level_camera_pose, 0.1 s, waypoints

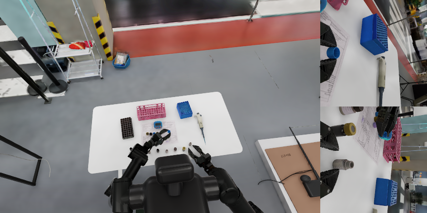R 204 1345 478, -47 31 83, 87 0 49, 35. L 30 1312 597, 67 39 64, 60 22 -77, 20. Camera 1366, -2 84 54, 100 3 0
R551836370453531583587500549035 L508828399567539564560522423020

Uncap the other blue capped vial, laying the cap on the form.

R549835365453531583587500550035 L508831402564543564568509427008
